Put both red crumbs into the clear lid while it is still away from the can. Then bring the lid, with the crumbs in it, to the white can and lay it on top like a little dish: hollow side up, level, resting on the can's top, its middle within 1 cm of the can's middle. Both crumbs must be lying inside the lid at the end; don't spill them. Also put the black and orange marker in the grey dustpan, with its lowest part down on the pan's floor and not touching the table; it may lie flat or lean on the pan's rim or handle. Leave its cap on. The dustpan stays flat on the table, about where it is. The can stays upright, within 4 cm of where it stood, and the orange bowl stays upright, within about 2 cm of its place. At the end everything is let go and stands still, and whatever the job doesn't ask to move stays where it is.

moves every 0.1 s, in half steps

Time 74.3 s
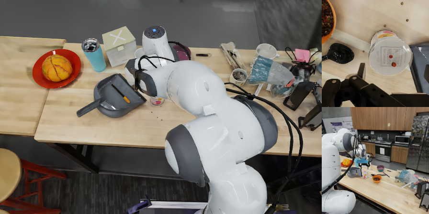C563 R489722388499600501406500466088e525606285

R508416478
R508430478
R506460482
R506484488
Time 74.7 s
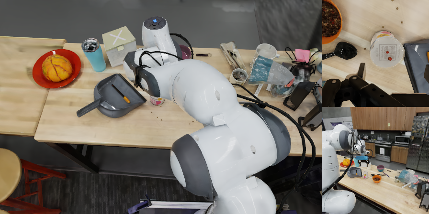C563 R490712386499600502406500466088e528603280

R504500492
R502506496
R500504497
hold
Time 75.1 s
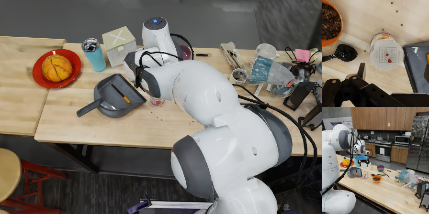C563 R491712385500600501406500466088e528602279

hold
R498500504
R499500506
R498500507
R498500507
R498500507
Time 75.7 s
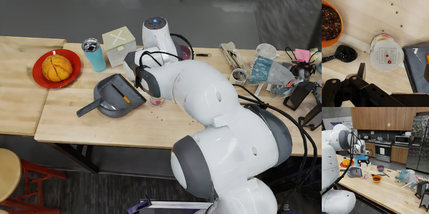C563 R491712385500600500406500466088e528603279

R499500506
R498502504
R500502503
hold
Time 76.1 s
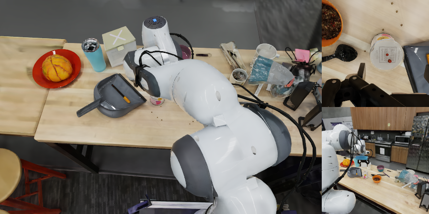C563 R490712385500600500406500466088e528603280

hold
hold
hold
hold
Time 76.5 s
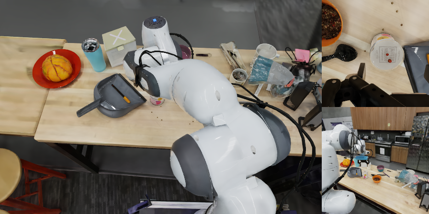C563 R490712385500600500406500466088e528603280

hold
hold
hold
hold
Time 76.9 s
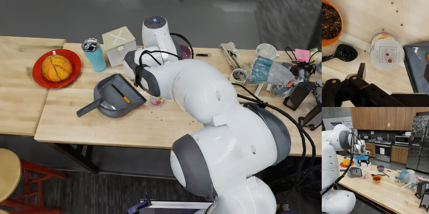C563 R491712385500600500406500466088e528603280

hold
hold
hold
hold
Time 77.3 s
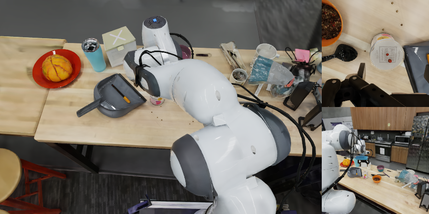C563 R490712385500600500406500466088e528603280

done
